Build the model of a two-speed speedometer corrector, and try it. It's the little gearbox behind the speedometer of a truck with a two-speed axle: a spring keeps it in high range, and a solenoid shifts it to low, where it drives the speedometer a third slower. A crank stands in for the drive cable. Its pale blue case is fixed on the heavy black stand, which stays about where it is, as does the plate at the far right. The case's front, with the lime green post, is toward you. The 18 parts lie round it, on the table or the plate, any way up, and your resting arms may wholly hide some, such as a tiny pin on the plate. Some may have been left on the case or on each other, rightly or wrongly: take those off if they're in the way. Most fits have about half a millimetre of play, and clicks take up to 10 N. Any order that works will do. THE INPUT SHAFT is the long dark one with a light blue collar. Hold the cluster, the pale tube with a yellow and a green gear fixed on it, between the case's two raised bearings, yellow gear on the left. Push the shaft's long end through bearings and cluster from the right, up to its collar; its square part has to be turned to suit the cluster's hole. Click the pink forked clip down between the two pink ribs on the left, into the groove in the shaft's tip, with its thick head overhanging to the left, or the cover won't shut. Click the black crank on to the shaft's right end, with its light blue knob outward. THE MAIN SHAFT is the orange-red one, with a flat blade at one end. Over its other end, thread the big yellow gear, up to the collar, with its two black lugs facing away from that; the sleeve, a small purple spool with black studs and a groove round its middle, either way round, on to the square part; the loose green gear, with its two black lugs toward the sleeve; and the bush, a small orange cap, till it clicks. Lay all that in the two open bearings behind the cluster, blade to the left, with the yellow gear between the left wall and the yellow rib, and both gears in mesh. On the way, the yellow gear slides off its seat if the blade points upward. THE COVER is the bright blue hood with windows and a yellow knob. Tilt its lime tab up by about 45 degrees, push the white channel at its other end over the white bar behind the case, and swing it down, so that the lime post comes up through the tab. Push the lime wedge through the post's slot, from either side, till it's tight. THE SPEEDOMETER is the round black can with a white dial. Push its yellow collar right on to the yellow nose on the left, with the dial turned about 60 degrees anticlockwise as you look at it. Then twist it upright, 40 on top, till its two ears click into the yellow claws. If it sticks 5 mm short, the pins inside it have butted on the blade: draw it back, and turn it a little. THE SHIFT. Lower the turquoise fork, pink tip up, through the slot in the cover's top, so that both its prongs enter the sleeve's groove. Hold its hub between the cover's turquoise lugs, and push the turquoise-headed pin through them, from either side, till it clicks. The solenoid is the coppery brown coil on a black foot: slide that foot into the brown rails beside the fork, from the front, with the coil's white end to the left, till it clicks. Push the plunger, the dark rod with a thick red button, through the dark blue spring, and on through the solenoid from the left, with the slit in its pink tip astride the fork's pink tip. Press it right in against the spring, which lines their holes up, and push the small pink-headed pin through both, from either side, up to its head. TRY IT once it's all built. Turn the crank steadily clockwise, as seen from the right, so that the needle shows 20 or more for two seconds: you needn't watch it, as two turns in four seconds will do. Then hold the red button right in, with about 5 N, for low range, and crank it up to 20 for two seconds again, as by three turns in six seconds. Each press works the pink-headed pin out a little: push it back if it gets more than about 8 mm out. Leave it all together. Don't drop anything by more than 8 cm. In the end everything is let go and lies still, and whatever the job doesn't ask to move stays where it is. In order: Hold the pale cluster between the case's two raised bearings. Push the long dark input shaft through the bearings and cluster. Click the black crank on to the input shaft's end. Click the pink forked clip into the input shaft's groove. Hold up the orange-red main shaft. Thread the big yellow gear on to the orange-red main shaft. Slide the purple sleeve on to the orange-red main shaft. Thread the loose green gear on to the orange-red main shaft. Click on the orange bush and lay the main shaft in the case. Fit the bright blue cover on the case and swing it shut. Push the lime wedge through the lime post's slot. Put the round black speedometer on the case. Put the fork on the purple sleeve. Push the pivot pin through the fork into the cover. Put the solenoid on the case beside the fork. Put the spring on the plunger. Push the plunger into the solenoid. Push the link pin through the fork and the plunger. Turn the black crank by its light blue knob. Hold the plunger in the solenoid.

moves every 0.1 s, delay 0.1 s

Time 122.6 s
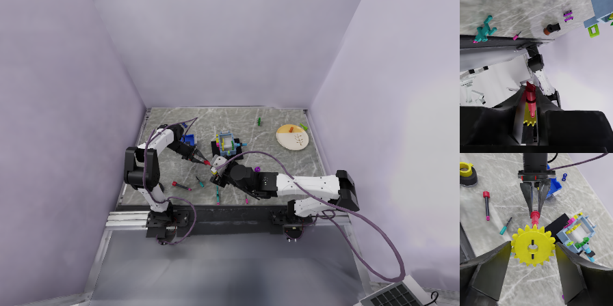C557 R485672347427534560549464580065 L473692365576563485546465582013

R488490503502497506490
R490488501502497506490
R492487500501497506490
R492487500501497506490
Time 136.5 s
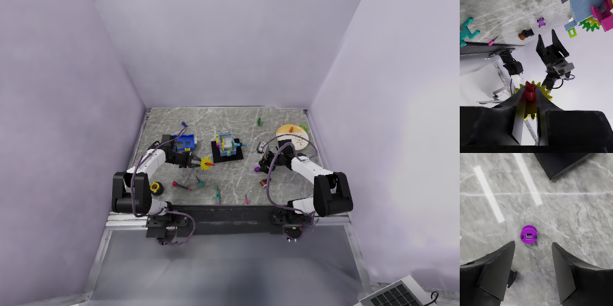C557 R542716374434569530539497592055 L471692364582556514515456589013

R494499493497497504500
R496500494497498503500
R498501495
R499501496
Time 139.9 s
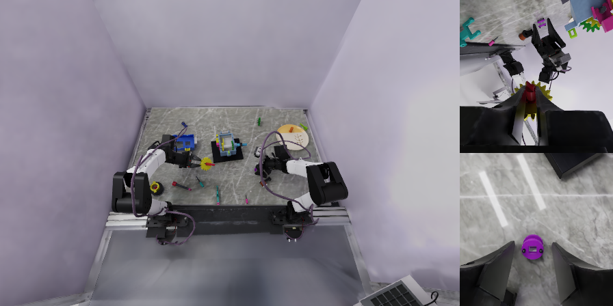C557 R538727374431566529538500592055 L471692363581556514515457589013

R500500500500500500460
R500500500500500500460
R500500500500500500473
R500499500500500500473
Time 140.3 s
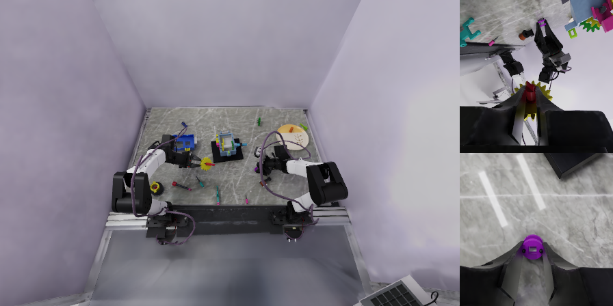C557 R538727374431566529538500592028 L471692363581556514515457589013

R500500500500500500473
R500500500
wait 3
R500486499
R500473499 L499500500
R494460496501501498490
R489450496503502497490
R485451491502504495490
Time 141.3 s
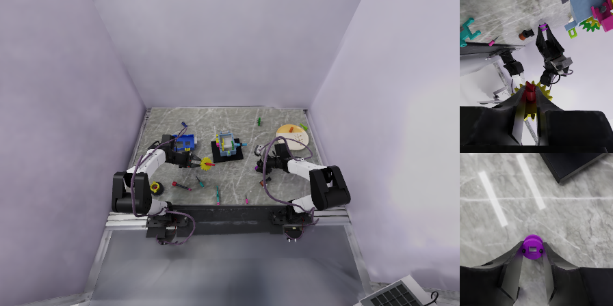C557 R536718373431566530538497593029 L471692363581556514515456589013

R485457486501506494490
R486462484500509494490
R486462484501510495490
R493471490500510496490
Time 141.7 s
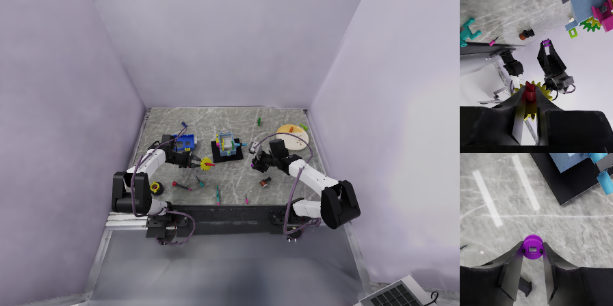C557 R529706368434568533538492592029 L471692363581556514515457589013

R492470492501511498490
R490469492502511499490
R484464488504511500490
R487466492505509501490
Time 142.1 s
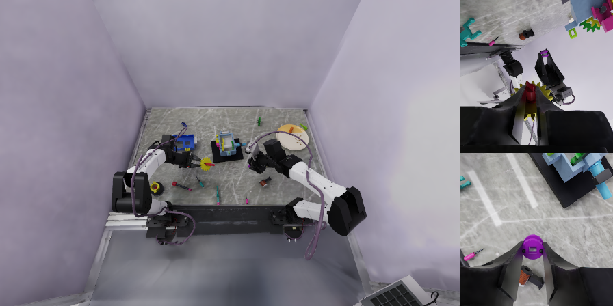C557 R524699363438569537543490590029 L471692363581556514515457589013

R487465494506511503490
R487466495505512504490
R481462491506513505490
R484465494505510505490
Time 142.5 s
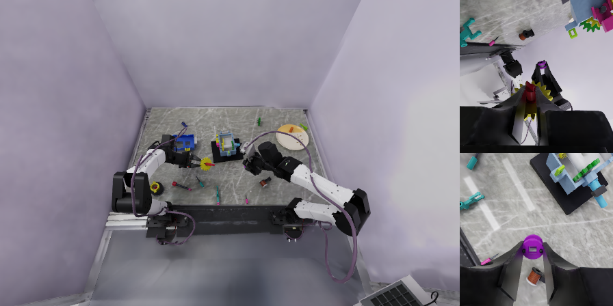C557 R518691359439566543547487587029 L471692363581556514515457589013

R485463496506512507490
R485464497506513509490
R479460493507514510490
R482465495506511509490
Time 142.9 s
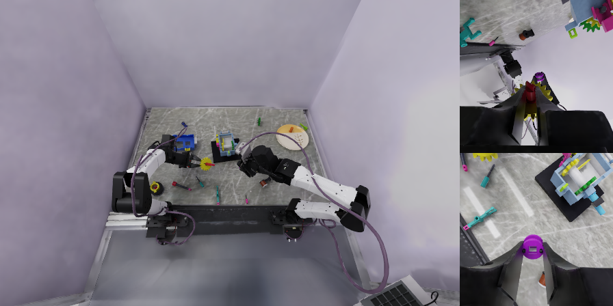C557 R511684354438562548552487585029 L471692363581556514515457589013

R480463499506513512490
R478465501505514514490
R471463498505514516490
R462460496505513521490
